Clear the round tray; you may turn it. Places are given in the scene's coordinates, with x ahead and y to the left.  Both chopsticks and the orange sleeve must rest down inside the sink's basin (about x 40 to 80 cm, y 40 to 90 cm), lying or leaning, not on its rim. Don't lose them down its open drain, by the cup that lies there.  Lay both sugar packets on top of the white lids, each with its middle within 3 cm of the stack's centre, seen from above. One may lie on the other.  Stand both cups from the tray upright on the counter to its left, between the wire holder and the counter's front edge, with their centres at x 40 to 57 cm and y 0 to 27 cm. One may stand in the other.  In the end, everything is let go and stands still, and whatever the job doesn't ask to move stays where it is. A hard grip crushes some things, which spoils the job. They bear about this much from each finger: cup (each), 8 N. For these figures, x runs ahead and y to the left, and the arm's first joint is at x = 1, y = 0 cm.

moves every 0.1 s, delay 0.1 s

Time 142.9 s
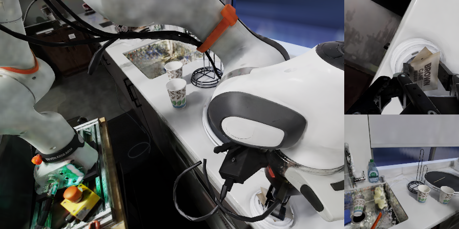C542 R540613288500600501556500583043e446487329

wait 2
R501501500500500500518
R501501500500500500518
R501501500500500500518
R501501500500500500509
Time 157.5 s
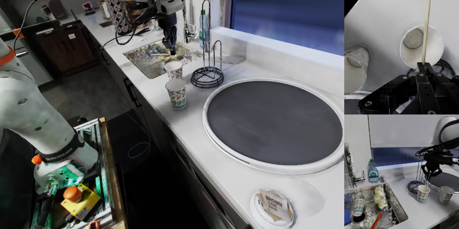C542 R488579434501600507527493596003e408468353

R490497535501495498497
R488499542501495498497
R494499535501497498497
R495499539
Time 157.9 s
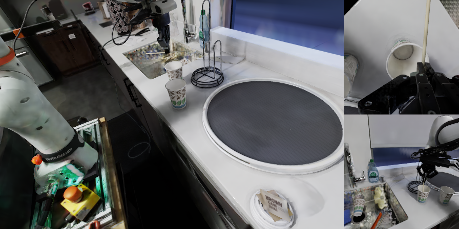C542 R481580443502600508520491598003e407468355

R496500543501501499497
R494500549502502499497
R498499541501503499497
R498500543501503499497
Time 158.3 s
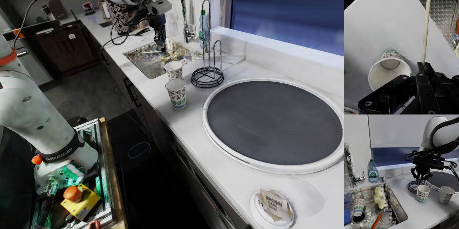C542 R477582452501599510517490598003e409470359

R498501546501504498497
R497503552502504498497
R499501543501503498497
R499503545501503499497
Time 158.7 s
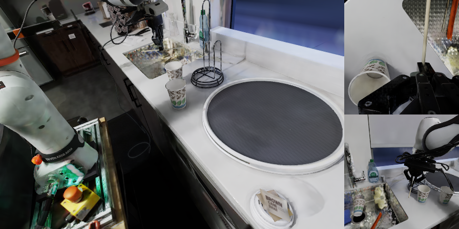C542 R473583462502599511517488598003e411472364

R501504548501503499497
R500505554501504499497
R501503546501504499497
R501505548501503499497
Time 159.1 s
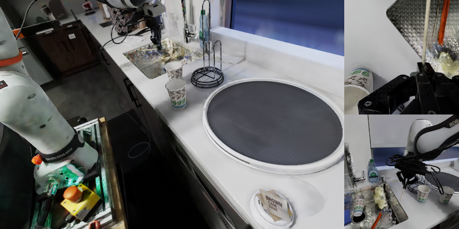C542 R470586473501599513517487598003e414475369

R501506550501503498497
R500507555502503498497
R501505546501504498497
R501509547501504499497
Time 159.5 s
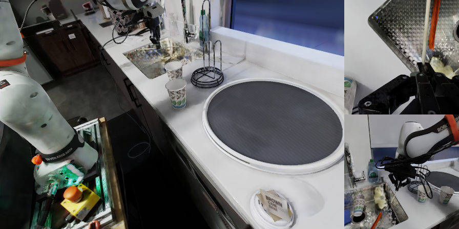C542 R467589484502599514517486598003e417479376

R501512548502504498497
R501513550502503498497
R500520551502503498497
R500525551502503499497
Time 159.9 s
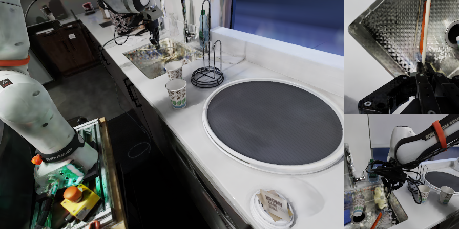C542 R464593494502599515517485597003e419484383

R502524545502503499497
R504529542501503498497
R505533539501504498497
R505531535500504498497
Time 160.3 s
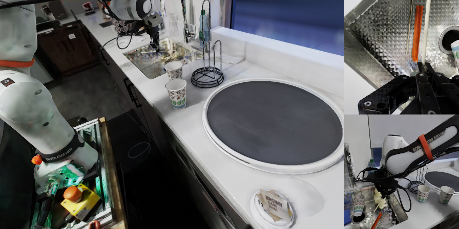C542 R462602503501599517517483597003e421492390

R506535531500504498497
R507538528500503497497
R508539525500503497497
R509542521500503497497
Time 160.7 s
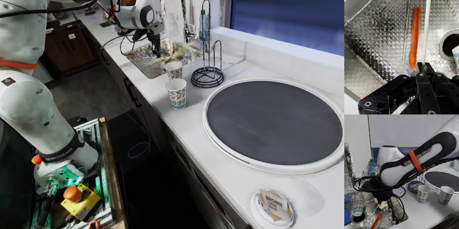C542 R461614508500599517518484597003e424500396

R510544519500503497497
R511545517501503496497
R510533516501503496497
R510534515500503496497
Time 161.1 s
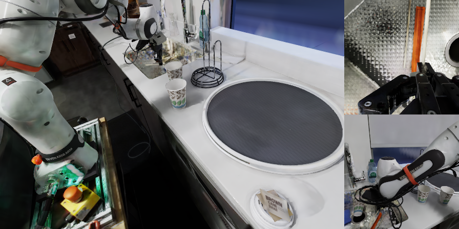C542 R461627510500599517518484597003e426508401

R510535515500503496497
R510540516500503496497
R510533515500503496497
R510536515500503496497
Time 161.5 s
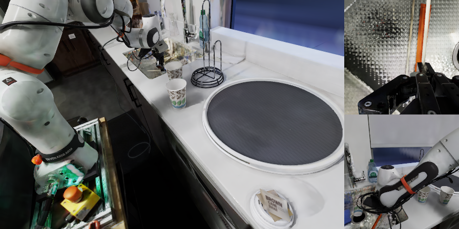C542 R462639510500599517518484597003e427515404

R510538515500503496497
R510540515500503496497
R509534515500503496497
R509531515500502496497
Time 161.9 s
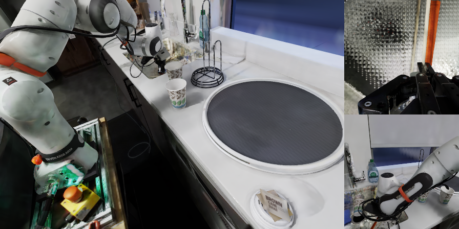C542 R462650510499599516519484597003e428524406

R510526516501502496497
R510523515501502495497e490531512
R509515514500502495497e489525511
R508513514500502496497
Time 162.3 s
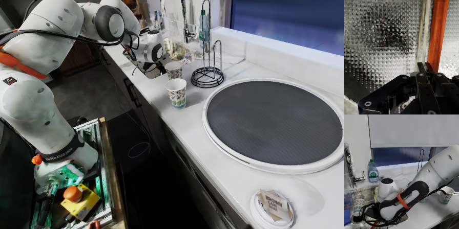C542 R463659511500599517519484597003e429531408

R506510515501502497497
R506510514501502497497
R506510513501502497497
R505507512500502497497
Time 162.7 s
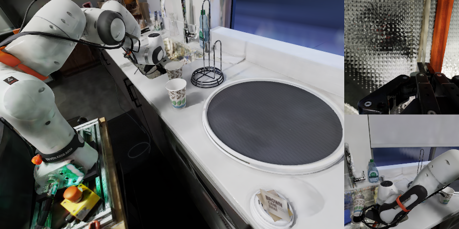C542 R463662511501599517519484597003e428534409

R505507513500502497497
R505507513500502498497
R505508512500502498497
R505506511500502498497
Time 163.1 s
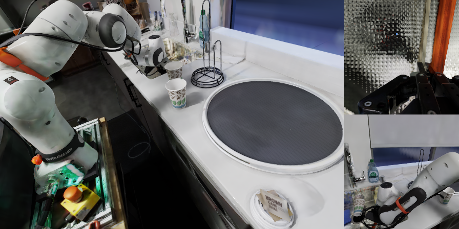C542 R463665512501599517519483597003e428536409

R504504510500502498497
R504501511500502498497
R504500511500502498497
R504499511500502498497
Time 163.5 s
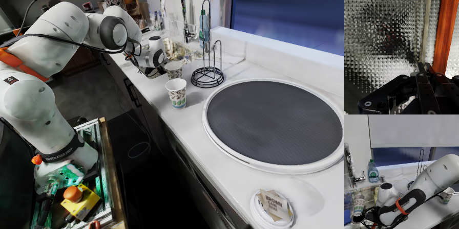C542 R464666512501599517519483597003e428538410

R503500510
R503499509
R502499506
R502498504
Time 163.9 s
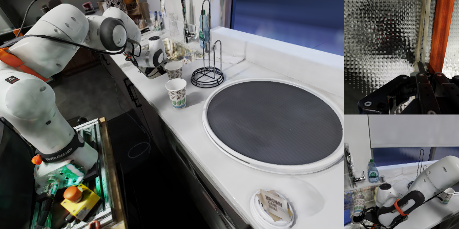C542 R464666514503598517519483597003e427540410

R502498501
R502499499
R502500498
R501500498
